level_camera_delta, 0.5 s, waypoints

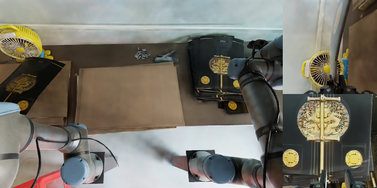R 511 794 403, 2 99 14, 99 0 -14, 31. L -688 781 213, 21 25 95, 7 96 -27, 10. Camera 1002, -1 94 34, 100 1 0

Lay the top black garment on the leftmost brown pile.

R502500499500500500501 L443565483499470513490
